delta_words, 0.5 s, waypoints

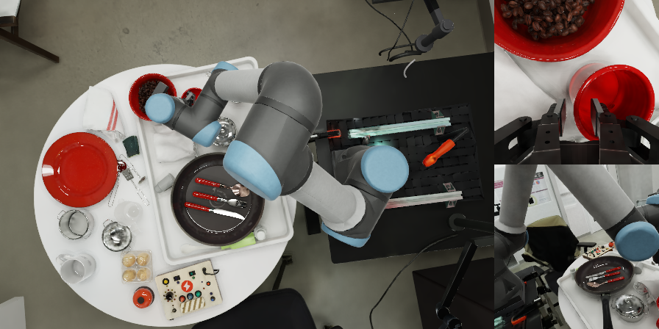R -181 1280 236, 10 98 15, 55 -19 81, 26. Camera 1371, 1 100 5, 100 -1 0

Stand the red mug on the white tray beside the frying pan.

R left 4 up 29 near 5 tipaway 0 open 42
